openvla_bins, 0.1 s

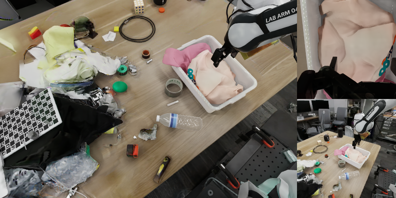R 313 -156 792, 1 46 89, -86 45 -23, 84. Camera 826, 0 -45 -89

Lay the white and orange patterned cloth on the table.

129 131 135 128 128 128 255
